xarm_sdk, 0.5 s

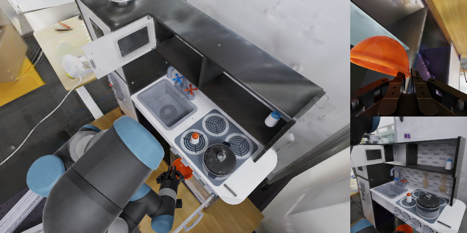R 362 -181 363, 64 54 -54, -73 65 -22, 9. Camera 176 -404 1313, 35 38 -85, 74 -68 0
arm.set_servo_cartesian([361.8, -181.0, 362.9, -157.9, 54.1, -113.3])
arm.set_gripper_position(86)

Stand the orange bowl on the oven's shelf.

arm.set_servo_cartesian([389.1, -183.7, 349.6, -157.4, 54.7, -112.2])
arm.set_gripper_position(2)
